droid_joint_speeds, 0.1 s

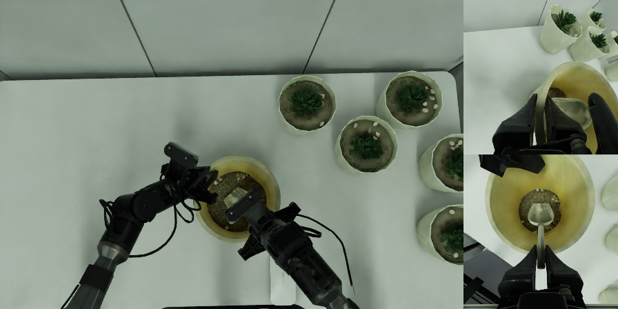R joints 35 102 -86 0 68 -3, 328 -95 179, 16 11 -98, 60 -80 1, 11. L joints -23 117 -90 -45 36 35, 449 6 135, 31 -62 -72, -56 -73 39, 11. Camera 327 -33 1146, 16 -1 -99, -8 -100 0

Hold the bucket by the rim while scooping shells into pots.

[0.00, 0.12, -0.07, 0.00, 0.01, -0.03, 1.00, 0.00, 0.01, 0.00, -0.01, -0.02, 0.01, 1.00]
